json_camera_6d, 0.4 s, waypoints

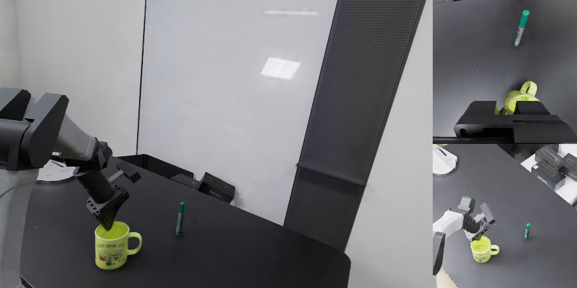R -309 233 753, 25 77 58, 67 30 -68, 5. Camera 559, 14 -95 -28
{"arm": {"position": [-0.309, 0.233, 0.753], "rotation": [0.696, -0.562, 0.447, 0.674, 0.295, -0.677], "gripper": 0.005}}

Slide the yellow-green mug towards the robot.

{"arm": {"position": [-0.310, 0.221, 0.739], "rotation": [0.738, -0.577, 0.350, 0.599, 0.320, -0.734], "gripper": 0.000}}
